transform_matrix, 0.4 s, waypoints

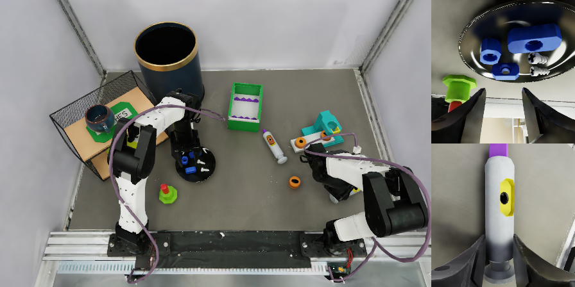R 170 -374 24, 6 -74 -67, -85 -39 36, 32. L 276 159 56, -21 -1 -98, 16 -99 -2, 47. Camera -157 31 965, 48 3 -87, 1 -100 -3
right matrix: 0.529 -0.847 0.056 0.170 -0.551 -0.393 -0.736 -0.374 0.645 0.359 -0.674 0.024; gripper: 0.032
left matrix: 0.963 0.164 -0.214 0.276 0.165 -0.986 -0.014 0.159 -0.214 -0.021 -0.977 0.056; gripper: 0.047

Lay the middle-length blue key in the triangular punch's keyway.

right matrix: 0.530 -0.846 0.056 0.170 -0.550 -0.394 -0.736 -0.374 0.645 0.360 -0.674 0.024; gripper: 0.000
left matrix: 0.923 0.199 -0.328 0.268 0.189 -0.980 -0.061 0.156 -0.334 -0.005 -0.943 0.054
